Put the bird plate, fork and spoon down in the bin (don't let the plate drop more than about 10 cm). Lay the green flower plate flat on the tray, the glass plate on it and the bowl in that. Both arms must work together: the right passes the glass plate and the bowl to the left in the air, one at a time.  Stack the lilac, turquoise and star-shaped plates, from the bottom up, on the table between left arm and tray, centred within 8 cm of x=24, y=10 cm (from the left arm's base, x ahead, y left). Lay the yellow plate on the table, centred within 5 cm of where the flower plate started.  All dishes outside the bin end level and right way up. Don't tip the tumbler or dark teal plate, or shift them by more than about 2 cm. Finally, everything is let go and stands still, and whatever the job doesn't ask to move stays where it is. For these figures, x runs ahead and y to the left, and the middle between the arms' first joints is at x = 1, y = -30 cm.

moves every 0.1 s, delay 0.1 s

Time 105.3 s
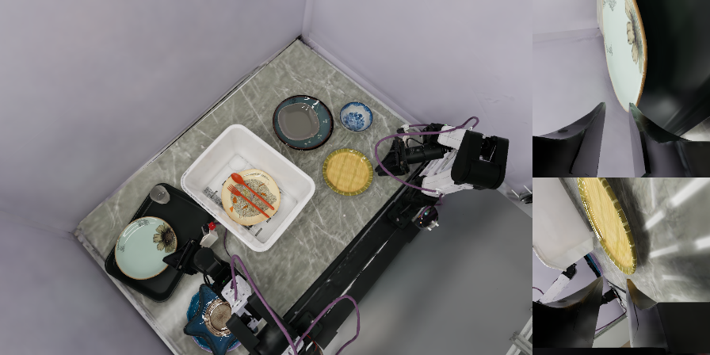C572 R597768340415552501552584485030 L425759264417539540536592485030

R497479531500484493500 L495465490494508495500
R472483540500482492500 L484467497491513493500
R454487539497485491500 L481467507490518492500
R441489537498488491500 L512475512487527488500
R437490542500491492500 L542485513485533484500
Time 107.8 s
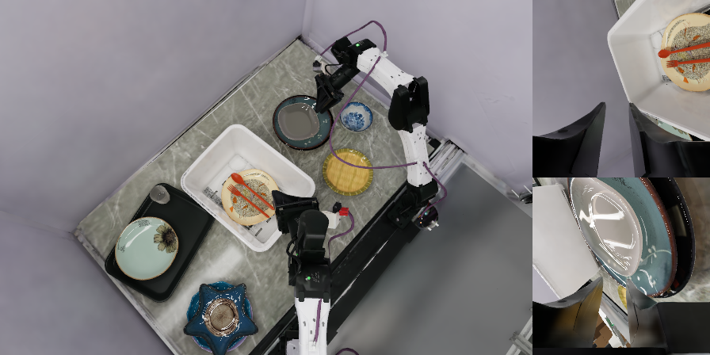C572 R546761393434567466560574530030 L508704300487555583509584446030

R501502501 L506538487483502498500
L506538487483502498500
L506537487484502498500
L505532488486502498500
L505525488488502498500
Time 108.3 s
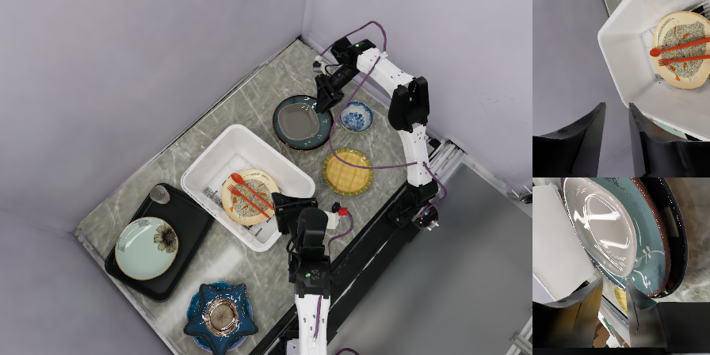C572 R546762394435568467561573532030 L508708299487560579510580441030

L503519490491501499500
L502514492493501499500
L501510496496501500500
L500505498
hold
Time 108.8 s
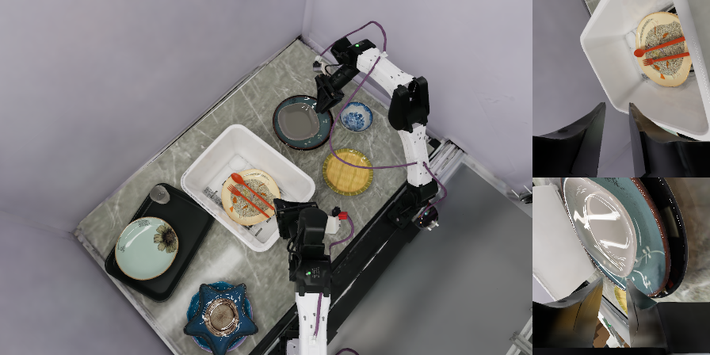C572 R546762394435568467561573532030 L509713296489567573511574433030

L499498501
L499497502
L499497501
L499497501
L499497501
L499497502
L499497502
L499497501
L499497501
L499497501
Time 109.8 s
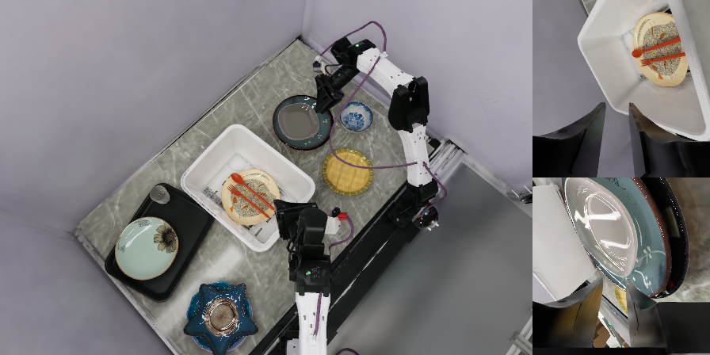C572 R546762394435568467560573532030 L509714296489568572511573433030

L499497501
L499498501
hold
hold
hold
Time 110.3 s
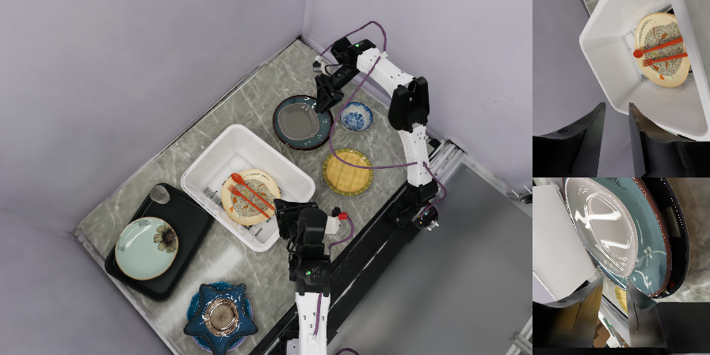C572 R546762394435568467560573531030 L509714296489567573510574433030

hold
R500505500
R500509500499500499500
R499513500498500498500
R498516500498500498500
R497515500498500498500
R495513500
R493510499500500498500
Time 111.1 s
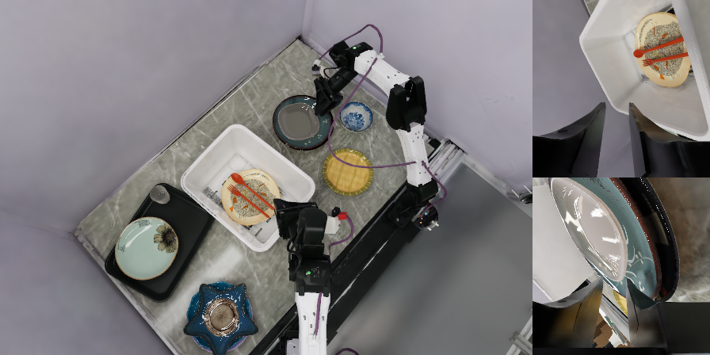C572 R546766393436568464562573529030 L509714296489567573510574434030

R492510498
R492510497
R492511497
R493510497
R492509497
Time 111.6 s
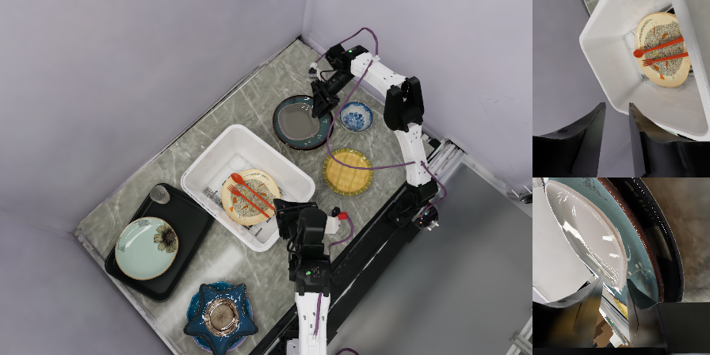C572 R544769392436568464562573529030 L509714296489567573510574434030

R494507498
R496505500
R498504501
R499503501
R499503501
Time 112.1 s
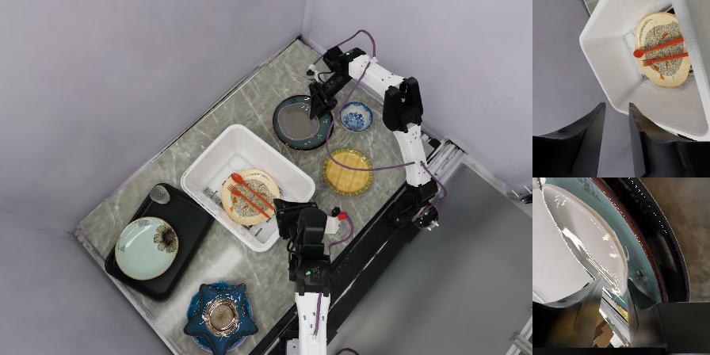C572 R542770391436568464562573528030 L509714296489567573510574434030

R499503501
R499503500
R500503500
R500503500
R501502500
R502501501
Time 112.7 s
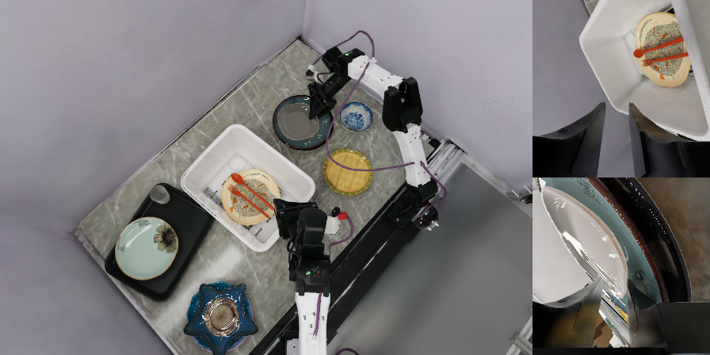C572 R541771391436568464562573529030 L509714296489567573510574434030

R502501501
hold
R501500500499500499470
R501500500499500499470
R501499500499500500480
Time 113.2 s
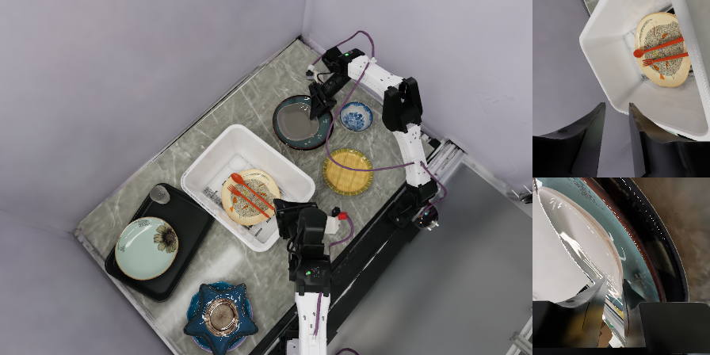C572 R542771392437569465563572529012 L509714296489567573510574434030

R500497500
R500497500
R500497500
R500497499
R499497500
R499497500
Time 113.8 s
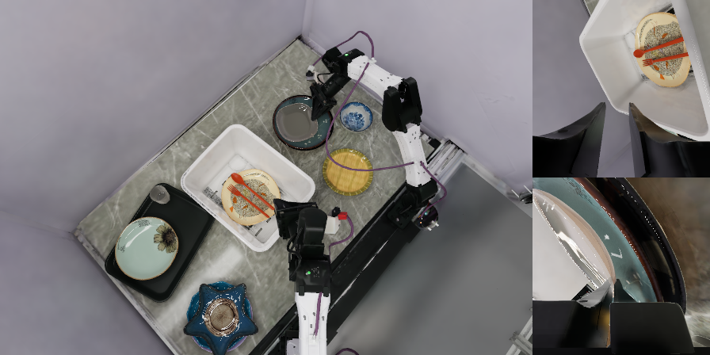C572 R542772391438570464564572528004 L509714296489567573510574434030

R499497500
R499497500
R499497500
R499497501
R499498501
R499498500
R499498500
R499498500
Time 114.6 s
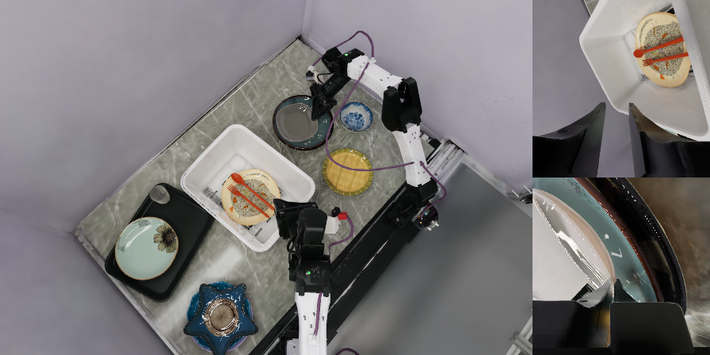C572 R542772391438569464564572528004 L509714296489567573510574434030

R499498500
R499498500
R499498500
R499498500
R499498500
R499498500
R499498500
R499498500
R499498501
R499498501
R499498500
R499498500
R499498500
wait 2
R500490500
R500482500
R501472497
R500461495501501500497
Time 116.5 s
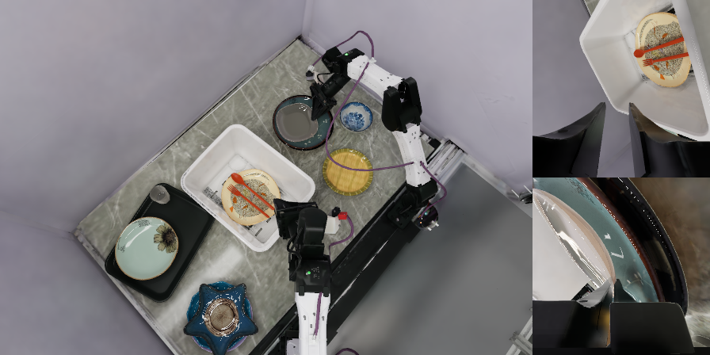C572 R542771391438569464563572528004 L509713296489567573510574434030

R499444486501505499497
R498426479503509499497
R493413470504514498497
R490411464503517497497
R485421462503520495497
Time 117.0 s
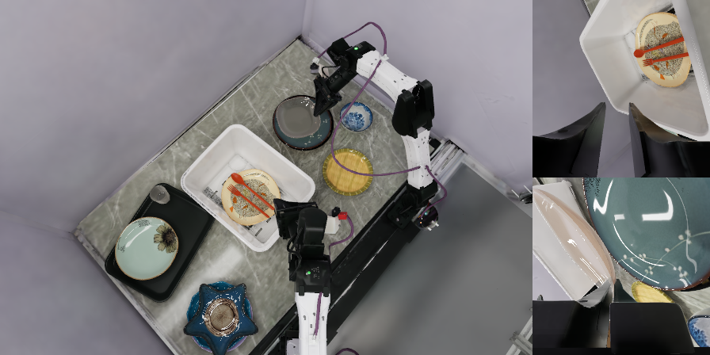C572 R541750385435569469564572526004 L509713296489567573510574434030

R484434462501523493497
R482447459500525493497
R480452458500527494497
R476462453501528495497
R472468451503530496497
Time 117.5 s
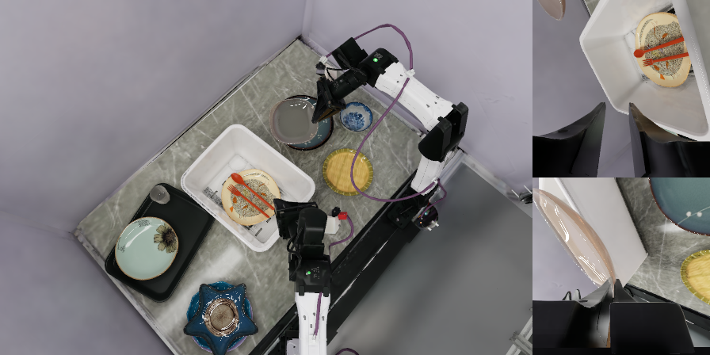C572 R535724363433571481570570514004 L509713296489567573510574434030

R470484449503529498497
R468495451504529499497
R469507459504527501497
R469512467506525503497
R471510477506522507497
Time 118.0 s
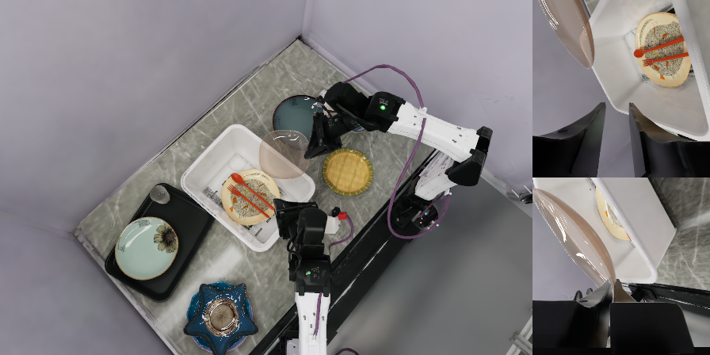C572 R528721332436576491576564502004 L509713296489567573510574434030

R474505484507519510497
R476495493507516512497
R477488499508514513497
R479484508508513513497
R482485514507512511497
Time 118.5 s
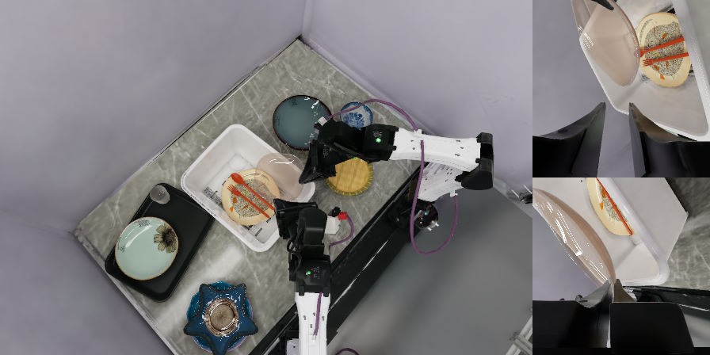C572 R525728318435576496576565496004 L509713296489567573510574434030

R485486518507511509497
R486486519506510508497
R486487518506509508497
R487487517506509508497
R487487516506508508497
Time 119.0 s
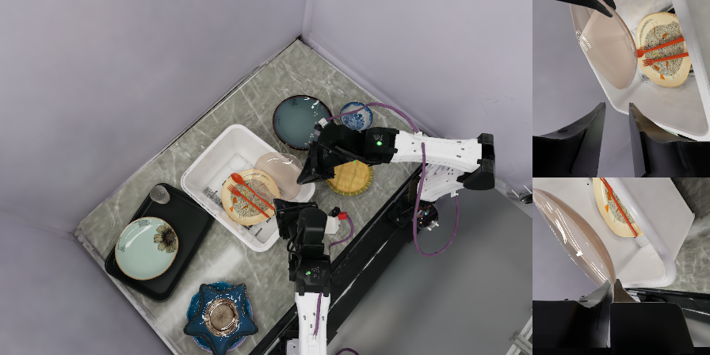C572 R523727319433574499574567494004 L509713296489567573510574434030

R490490513506506506497
R494493510504504504497
R497497506503503502497
R499499503
hold
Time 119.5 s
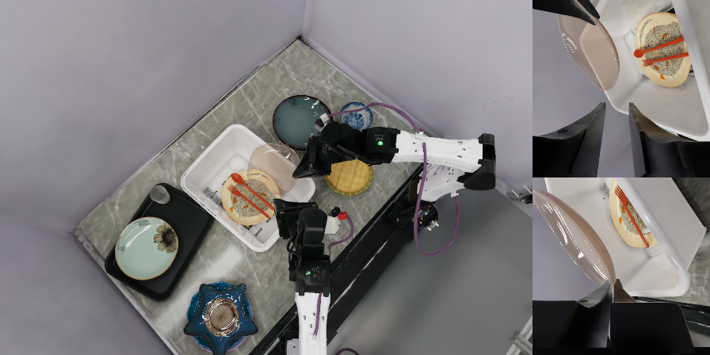C572 R520724322429570507570572493004 L509713296489567573510574434030

hold
R501502498
R501502498
R501502498
R501501498
R501501498
R501501498
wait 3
L500504506501500500510
L499508511503500500510
L498512517503500501507
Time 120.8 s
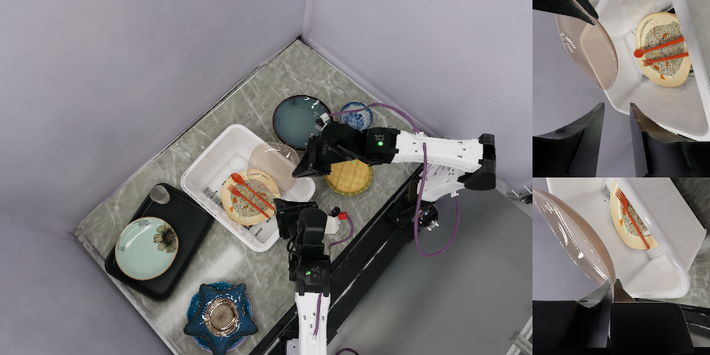C572 R520724323429570508569572493004 L509713297489567573510574434036

L498518521504500501500
L498523521
L498524520502500501500
L498520519
L498518518
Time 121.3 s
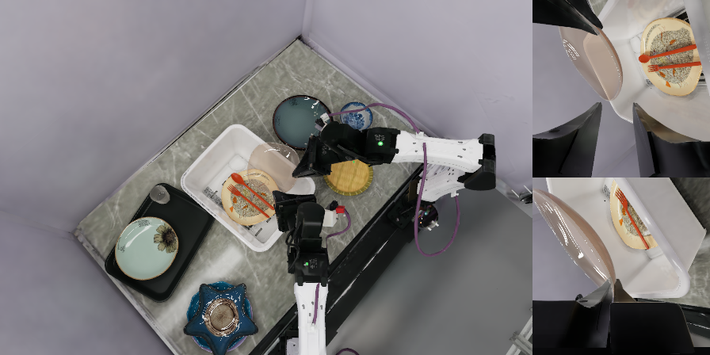C572 R520724323429570508570572493004 L509717302488564576510577437040

L498518517
L497518516501500500500
L498519514
L498518513
L500516509
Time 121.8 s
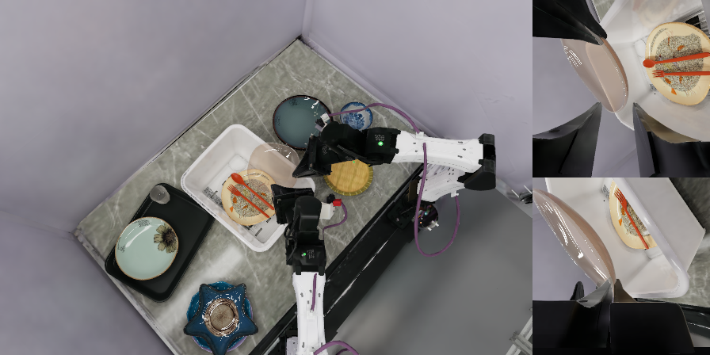C572 R520724323429570508570571493004 L508720308487562577510578439040

L500514506
L501512503
L501512502
L501513502
L501513501
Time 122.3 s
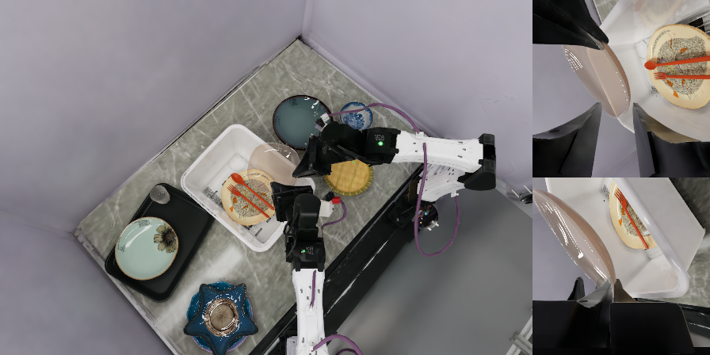C572 R520724323429570508570571493004 L507721309487561578510579439040

L501512501
L501508501
L501503501
hold
hold
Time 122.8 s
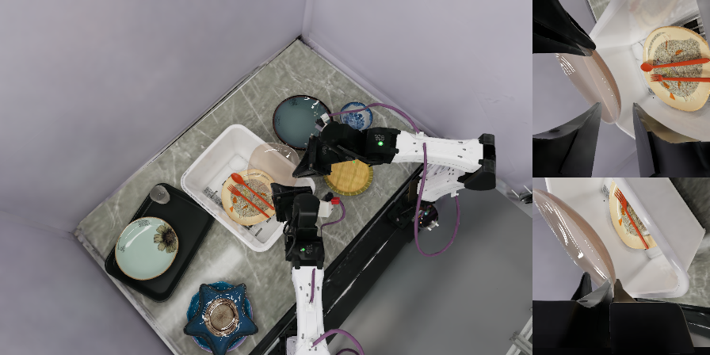C572 R520725323429570508570571493004 L508724309488563577510578438040

hold
hold
L500500499500500500460
L499500499500500500460
L500500499500500500475
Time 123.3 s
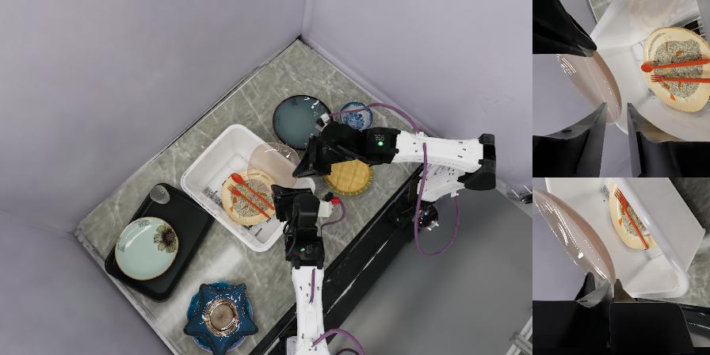C572 R520725323429570508570571493004 L508724310488562577509578438016

hold
L499499500500499500496
L499499500500499500495
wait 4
R500500500500500500533
R500500500500500500533
R500500500500500500528
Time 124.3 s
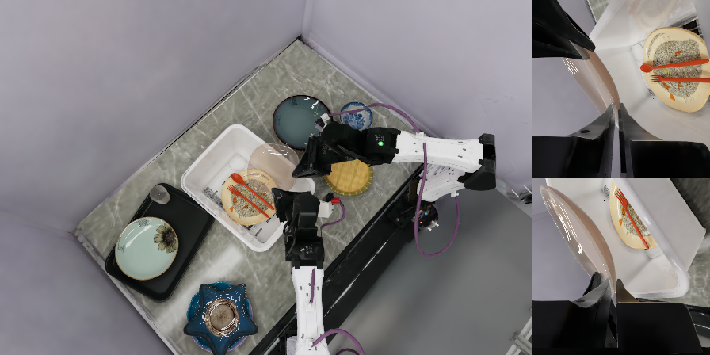C572 R520724323428569508569572493021 L508725309488563576509577437005

R501504501 L500495502
R506502500 L500493502503500500496
R512497500500500497500 L500493502503500500496
R518491499500500497500 L500493502503500500496
R524485499500500497500 L500493502503500500496
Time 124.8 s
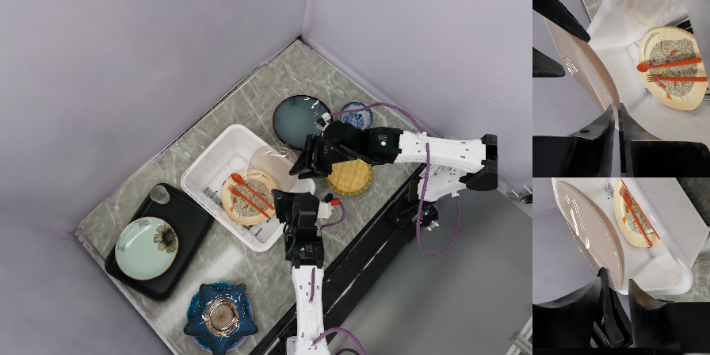C572 R521722322427568507568573493036 L508725309488565575509576436005

R536482501499504497500 L491492497503498500496
R545480503499508498500 L481492491503496500496
R551490515498517496500 L465491481503493500496
R554506529497526494500 L455490472503491500496
R551533545496533487500 L445489464503489500496
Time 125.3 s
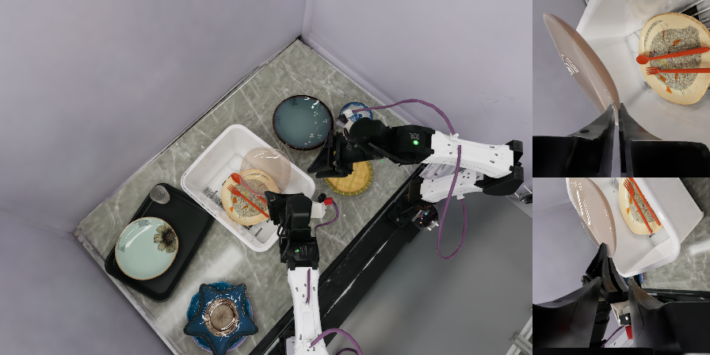C572 R534711321424565511564576490036 L501725306483564575514577437005

R546551554495536483500 L441488461502489500496
R542559558494535481500 L438493458500489500496
R542561558494534482500 L438498457498490500496
R545559556494534484500 L440505458496491499496
R547556552493533485500 L441508459496492498496
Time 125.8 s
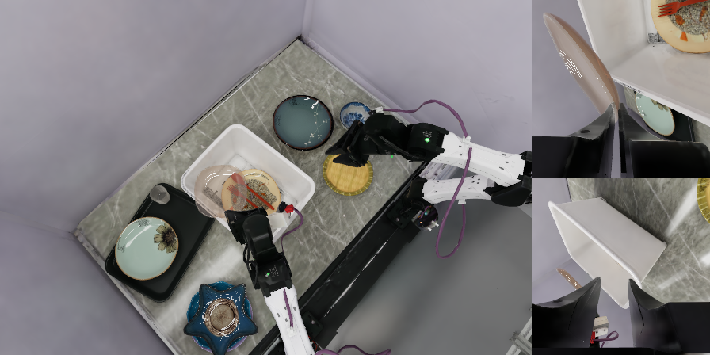C572 R549725339442575532564566461036 L473721291466561572529579446005

R549553549493533486500 L442512461496492498496
R550552547492532487500 L442514464496493498496
R552553545491532488500 L442522469495493498496
R553553543490532489500 L440528474495493497496
R550549541491530491500 L440533479496493498496
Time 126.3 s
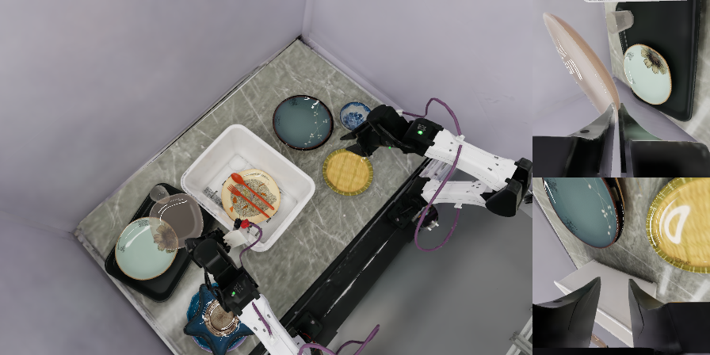C572 R567743356467585542551553432036 L446726273454565560543576451005

R547548537491528491500 L439531482498493500496
R541545531491524492500 L441533487500493502496
R536541526491521493500 L443537491500493503496
R530534520493517494500 L451545496501495503496
R525528515494513495500 L458552499500495503496
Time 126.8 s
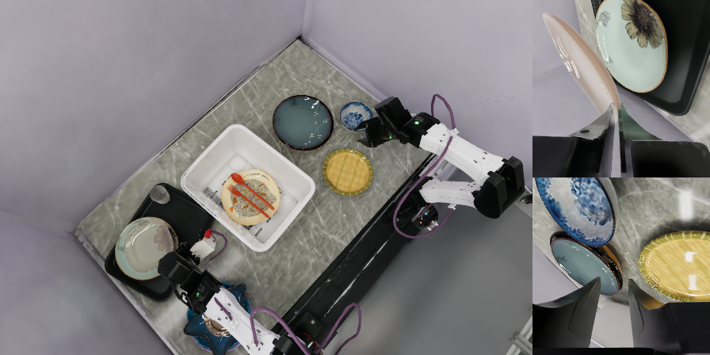C572 R581756368484590541529544415036 L424745262449572547556570455005

R518522508495509495500 L472548501501498504496
R514517503495506495500 L483545502501499504496
R510515499495504495500 L493538502501501504496
R511515498495504495500 L494530504501502504496
R511515498495504495500 L495524504501502504496
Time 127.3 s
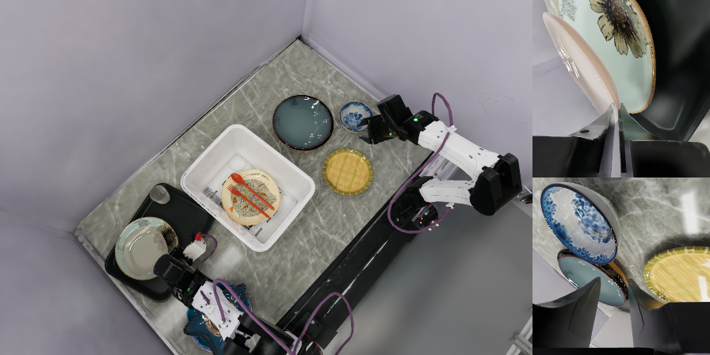C572 R584759372486590542524544413036 L416765260447572544558569457005

R511515498495504495500 L496521503501502504496
R510514497495503495500 L498515502500502503496
R509510497497502496500 L499509501
R506505497498501497500 L499504501
R505503497 L500502501
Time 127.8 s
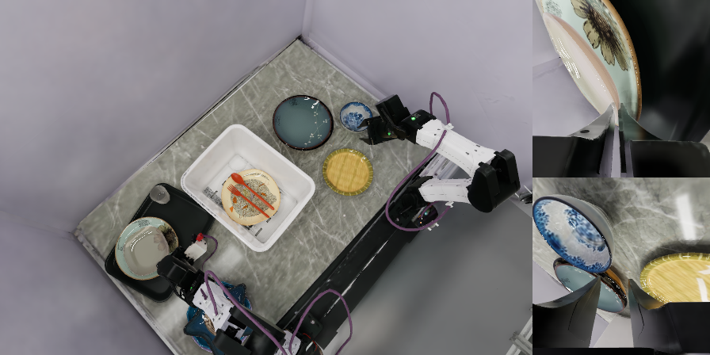C572 R586762372490592539523540411036 L415771261445570545556571458005

R503501498 L501503501
L502505500
L503505500
L503505499
L502503500
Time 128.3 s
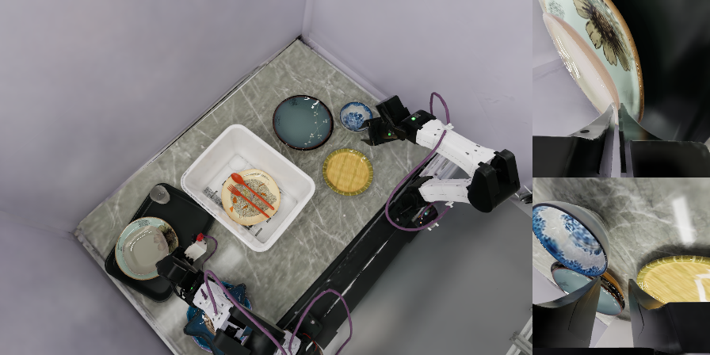C572 R587762371492592538523539411036 L415771261444570545555572457005

hold
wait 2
R499499503
R499498506502500501500
R499498509
R498498511503500502500
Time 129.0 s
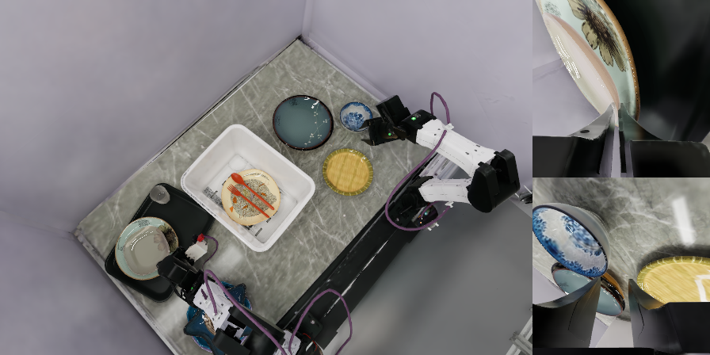C572 R587762371492592538522538410036 L415771261444570545555571456005

R496504513503499502500
R493510514503498502500
R492515513502498502500
R492518512502497501500
R492515512502497502500
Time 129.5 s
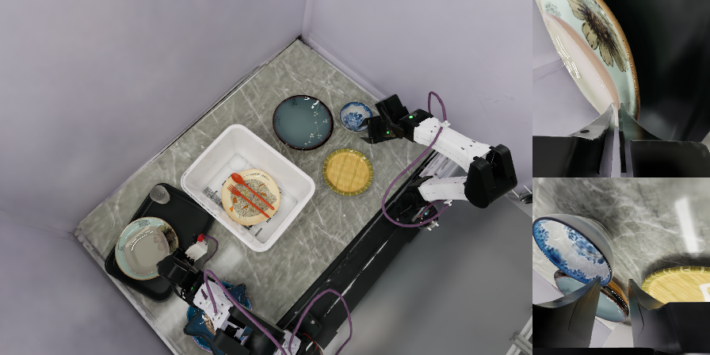C572 R588766374493592538520539410036 L415772261445570545555571456005

R492512513503497502500
R492510512503497502500
R492509510503497502500
R493506507502497502500
R494503505502497502500
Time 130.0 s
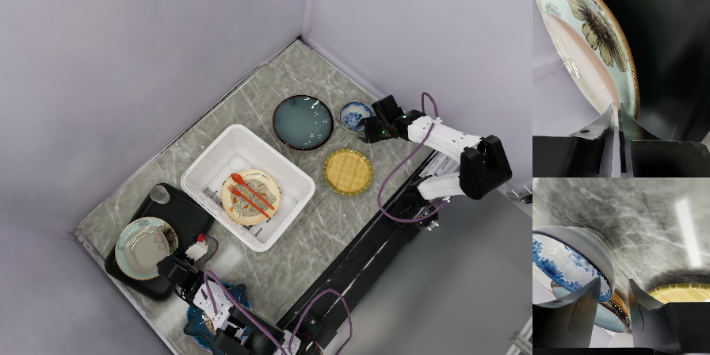C572 R587771377493592538521539410036 L415772261445570545555571456005

R495500504502498502500
R495500503502498502500
R495500502501498502500
R496500502501498502500
R496500501501498502500
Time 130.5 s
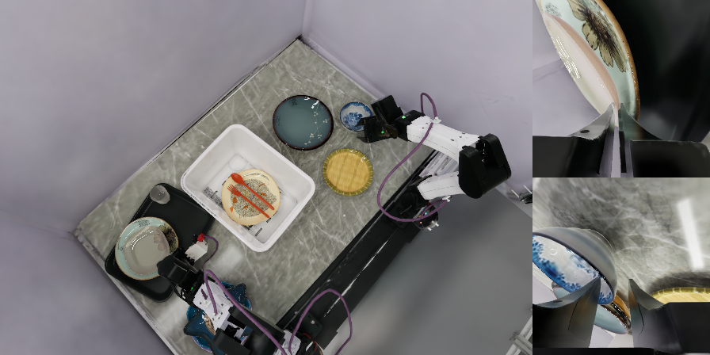C572 R586772378493592540521540411036 L415772261445570545555571456005

R497500501
R497500500
R498500500
hold
hold
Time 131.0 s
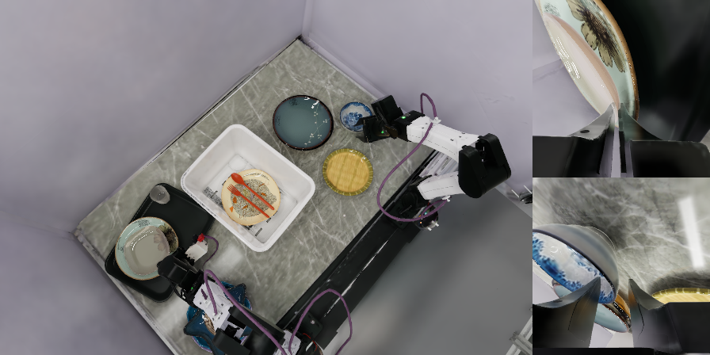C572 R586772378490591540521541411036 L415772261445570545555571456005

R500500500500500500464
R500500500500500500464
R500500500500500499477
hold
R500497501
